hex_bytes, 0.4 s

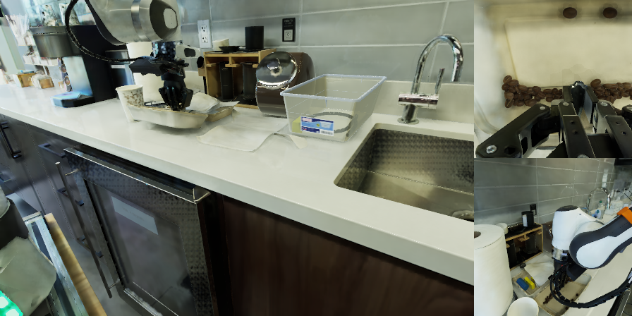R -196 230 816, 0 100 0, -80 0 60, 18. Camera 264, -2 43 90, 100 6 0

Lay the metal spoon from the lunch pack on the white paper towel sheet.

8A37FA73880091F803FF5
